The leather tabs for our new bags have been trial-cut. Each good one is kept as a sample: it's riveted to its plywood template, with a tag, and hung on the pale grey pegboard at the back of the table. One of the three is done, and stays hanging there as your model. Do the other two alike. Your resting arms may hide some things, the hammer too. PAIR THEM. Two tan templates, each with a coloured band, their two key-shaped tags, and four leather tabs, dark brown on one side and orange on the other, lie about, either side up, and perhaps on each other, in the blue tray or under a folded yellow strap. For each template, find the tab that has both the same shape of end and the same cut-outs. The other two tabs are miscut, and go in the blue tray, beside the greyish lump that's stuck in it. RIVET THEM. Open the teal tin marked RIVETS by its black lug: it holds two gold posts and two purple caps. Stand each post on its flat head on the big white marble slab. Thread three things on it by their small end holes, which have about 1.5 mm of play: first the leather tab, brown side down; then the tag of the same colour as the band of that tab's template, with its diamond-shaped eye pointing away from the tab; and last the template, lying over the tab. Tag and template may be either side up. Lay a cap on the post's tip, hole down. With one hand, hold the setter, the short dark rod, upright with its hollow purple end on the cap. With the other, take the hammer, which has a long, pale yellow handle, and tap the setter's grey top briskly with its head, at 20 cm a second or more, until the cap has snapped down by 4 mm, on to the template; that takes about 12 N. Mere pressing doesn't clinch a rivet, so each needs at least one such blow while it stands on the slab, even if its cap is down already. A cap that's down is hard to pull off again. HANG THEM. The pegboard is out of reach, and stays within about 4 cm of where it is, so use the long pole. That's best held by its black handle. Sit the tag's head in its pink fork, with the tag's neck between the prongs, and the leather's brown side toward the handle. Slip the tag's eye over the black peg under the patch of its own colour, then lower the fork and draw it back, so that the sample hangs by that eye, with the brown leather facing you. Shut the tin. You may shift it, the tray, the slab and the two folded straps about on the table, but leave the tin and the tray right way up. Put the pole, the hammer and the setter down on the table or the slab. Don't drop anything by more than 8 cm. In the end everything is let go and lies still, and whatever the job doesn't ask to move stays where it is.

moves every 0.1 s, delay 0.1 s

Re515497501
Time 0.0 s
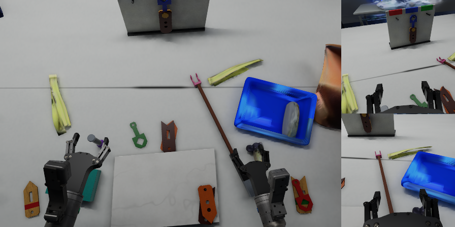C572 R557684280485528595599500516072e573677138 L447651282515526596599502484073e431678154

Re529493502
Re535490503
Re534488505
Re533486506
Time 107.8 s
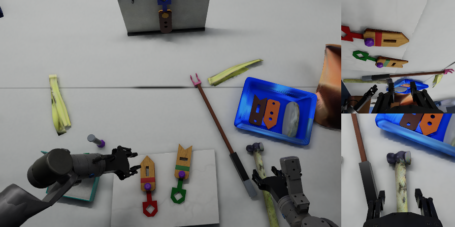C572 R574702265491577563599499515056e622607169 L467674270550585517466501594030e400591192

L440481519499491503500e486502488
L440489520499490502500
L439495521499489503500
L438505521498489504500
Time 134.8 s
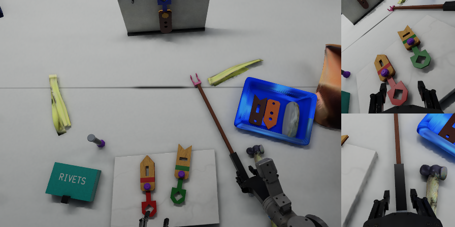C572 R558702264475574562593499538039e620634159 L493694233513552584589532467059e409662163

L533506530473478477500
L524516522475482480500e592530469
L511511514487491490500e550511484
L503509503496497496500
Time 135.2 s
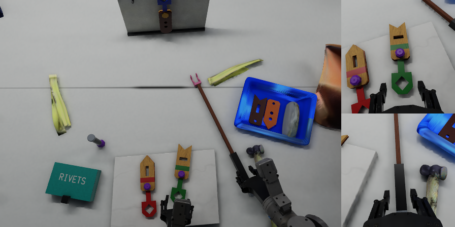C572 R558702264475574562593499538039e620634159 L504697242510573567599501484059e439679154

L500505500
hold
hold
hold
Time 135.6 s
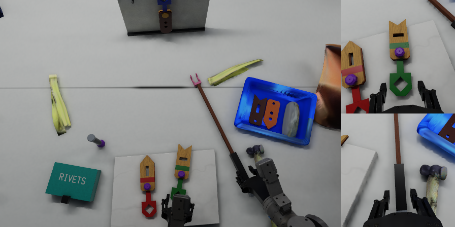C572 R558702264475574562593499538039e620634160 L504699242510573567599501485059e441679153

hold
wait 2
R499506505 L499505503500501500500
R497512511 L499511506500503500500
R497517509 L498515507
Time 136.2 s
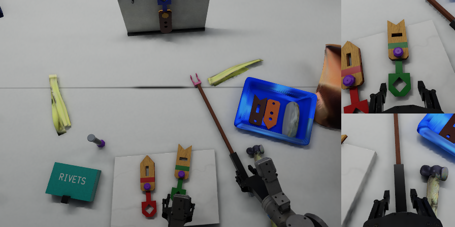C572 R557705266475574562592499538039e619636161 L504701243512573567598500482059e439679154

R499519506 L498516506500502501500
R501516502 L499512503
R500512500 L498507502
R500505501 L500503501e504501496
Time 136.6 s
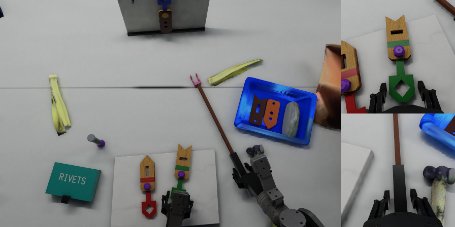C572 R557711268475574562593499538039e617638162 L503706245513574567598500481059e436679155

R500502500 Le504501496
hold
hold
hold
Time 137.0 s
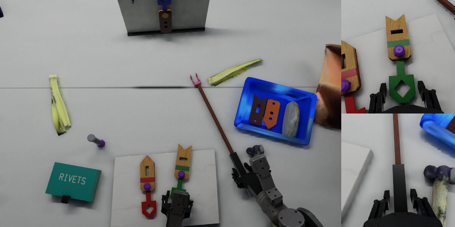C572 R557712268475574562593499538039e616639163 L503706245513573567598501480059e437679154

R500500500499500500460 L500500500499499499460
R500500500499500500460 L500500500499500499460
R500499501500500500474 L500500500500500500460
R500499501500500500478 L500500500500500500460
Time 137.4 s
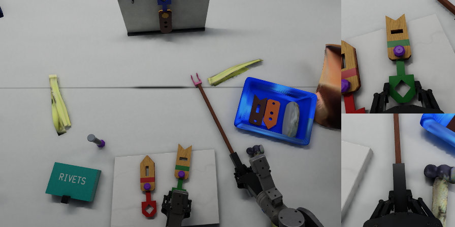C572 R557712268475575562593499538022e616639163 L503706245513574566598500481047e437679154

R500499501500500500478 L500500500500500500460
R500499501500500500478
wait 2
L500490500
L500480500
L505470504510508509490
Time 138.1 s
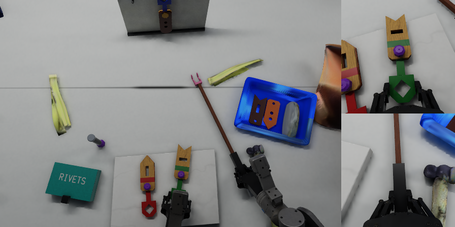C572 R557712268475575562593499538022e616639163 L503703244513574566598501480047e436678156

L508465506519517518490
L512471504525524522490
L512476505529527523490
L509480504532527522490
